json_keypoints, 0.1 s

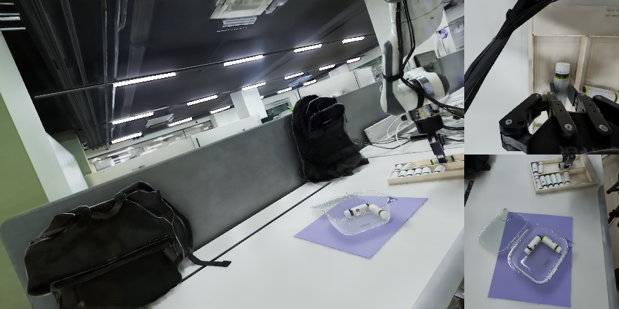R 397 -471 32, -3 -1 -100, -27 96 0, 22. Camera 37 565 372, 87 -50 -5, -48 -80 -36
{"arm": {"points": [400.8, -469.4, 152.4, 402.9, -490.9, 32.5, 391.5, -450.4, 32.4]}}

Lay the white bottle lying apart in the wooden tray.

{"arm": {"points": [407.0, -475.6, 138.5, 409.7, -485.6, 18.5, 404.5, -466.3, 18.5]}}
